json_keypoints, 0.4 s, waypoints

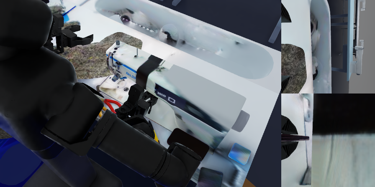R 381 -225 33, 93 -8 -37, -9 -100 0, 13. L 478 221 116, 95 -15 -27, -15 -99 3, 94. Camera -146 -502 908, 47 31 -82, 55 -83 0
{"right": {"points": [269.8, -215.3, 77.8, 382.3, -208.2, 33.4, 379.4, -241.4, 33.2]}, "left": {"points": [363.6, 239.1, 149.0, 468.8, 164.0, 117.9, 486.4, 277.0, 114.9]}}

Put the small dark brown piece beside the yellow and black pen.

{"right": {"points": [171.7, -215.9, 98.2, 283.4, -215.3, 53.3, 281.7, -235.2, 53.3]}}
